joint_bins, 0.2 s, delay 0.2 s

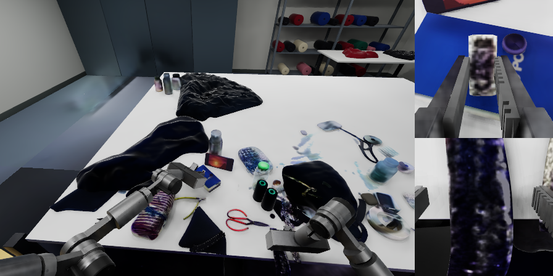R joints 120 -70 -120 -101 26 106 37, 416 -274 38, 21 -2 -98, -6 -100 0, 64. L joints -121 -109 120 -47 -3 34 2, 744 34 73, 61 -45 -65, -60 -80 0, 15. Torso joints 666. Base. Camera 140 -1 763, 79 1 -61, 1 -100 0

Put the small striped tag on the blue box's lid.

128 128 128 128 128 128 128 177 127 127 128 133 128 124 128 24 128 128 128 128
